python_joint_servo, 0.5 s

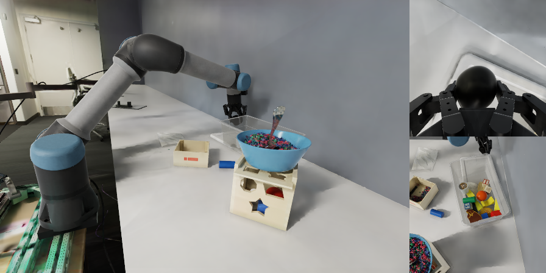R joints -169 -47 60 -115 -91 -18, 779 291 93, 21 2 -98, 49 -87 8, 52. Camera 124 -618 355, 43 85 -32, 90 -44 5
arm.servo_j([-2.941, -0.816, 1.040, -2.002, -1.588, -0.320])
arm.gripper.move(0.052)

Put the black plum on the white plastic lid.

arm.servo_j([-2.942, -0.753, 1.059, -2.076, -1.588, -0.322])
arm.gripper.move(0.012)
